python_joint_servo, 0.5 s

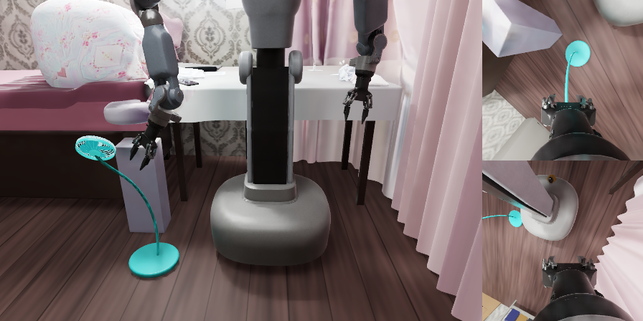R joints -156 76 54 120 -7 -29 -37, -239 -328 -57, -23 16 -96, 28 -94 -22, 71. L joints 133 -51 -5 -76 -20 19 -36, -377 516 -186, -16 51 -85, -59 -73 -33, 70. Camera -1553 -3 353, 91 8 -40, 8 -100 -3
right.servo_j([-2.718, 1.333, 0.938, 2.087, -0.123, -0.510, -0.651])
right.gripper.move(0.071)
left.servo_j([2.324, -0.889, -0.087, -1.325, -0.351, 0.325, -0.636])
left.gripper.move(0.070)

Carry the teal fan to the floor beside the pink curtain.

right.gripper.move(0.070)
left.servo_j([2.273, -0.906, -0.059, -1.233, -0.326, 0.298, -0.623])
left.gripper.move(0.069)
